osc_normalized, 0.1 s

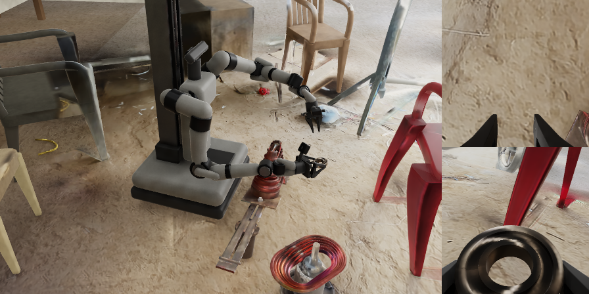R 624 -37 346, 74 67 -10, 68 -72 16, 63. L 579 125 415, 33 -39 -86, -91 -36 -19, 24. Base. Camera 672 -1472 1372, -27 78 -56, 94 33 0

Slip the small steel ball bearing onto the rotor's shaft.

[0.013, -0.143, 0.013, 0.015, -0.003, -0.085, 0.49, -0.074, 0.008, -0.010, -0.026, 0.013, -0.043, 0.47, 0.000, 0.000, 0.000]
